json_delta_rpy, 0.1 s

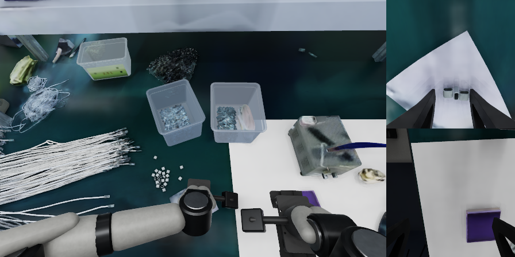R 289 -179 149, -5 1 -100, 100 -1 -5, 89. L 359 18 16, 0 0 -100, -100 6 0, 37. Camera 259 10 669, 49 4 -87, 3 -100 -3

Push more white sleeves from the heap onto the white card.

{"left": {"position": {"x": 0.9, "y": 2.0, "z": 7.3}, "rotation": {"roll": 0.0, "pitch": 0.2, "yaw": -0.7}, "grip": 0.42}}
